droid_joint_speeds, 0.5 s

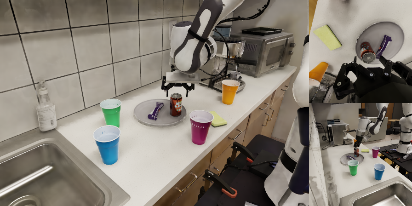R joints -11 18 -6 -134 -21 165 47, 541 -173 235, 17 -19 -97, 74 67 0, 86. Camera 5 545 654, 61 -65 -46, -73 -69 0

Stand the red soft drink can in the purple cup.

[0.00, 0.02, 0.00, 0.01, 0.00, 0.01, 0.00, 0.46]
